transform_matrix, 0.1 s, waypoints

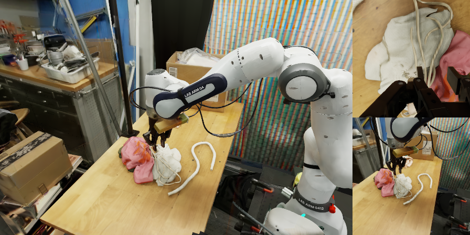R 611 161 140, 3 3 -100, 35 94 4, 34. Camera 125 773 784, 46 -71 -54, -84 -54 0
matrix: -0.937 0.349 0.026 0.611 0.350 0.936 0.035 0.161 -0.012 0.041 -0.999 0.140; gripper: 0.034

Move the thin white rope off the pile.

matrix: -0.927 0.374 0.005 0.621 0.375 0.927 -0.001 0.165 -0.005 0.001 -1.000 0.135; gripper: 0.033
